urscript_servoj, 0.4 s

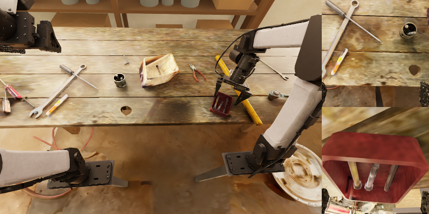R joints -1 114 77 -76 -14 25, 264 -270 47, -39 25 -89, -49 -87 -3, 94. L joints 11 76 98 -84 7 10, 273 346 313, 46 -2 -89, -2 -100 1, 94. Camera -70 56 560, 51 -6 -86, -7 -100 3
servoj([-0.0141, 1.9959, 1.3432, -1.3284, -0.2468, 0.4287]) # right
rq_move(0) # right
servoj([0.2000, 1.3328, 1.7074, -1.4682, 0.1202, 0.1789]) # left
rq_move(0) # left

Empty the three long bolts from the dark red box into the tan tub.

servoj([-0.0035, 2.0795, 1.3751, -1.3194, -0.2484, 0.4291]) # right
